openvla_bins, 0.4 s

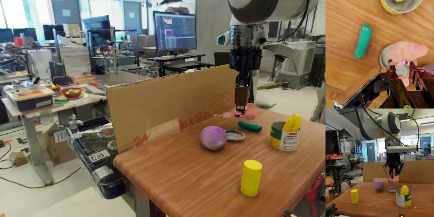R 211 8 577, 3 95 32, -40 31 -87, 25. Camera 285, -2 -94 -33

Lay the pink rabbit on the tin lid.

128 143 134 128 128 128 1
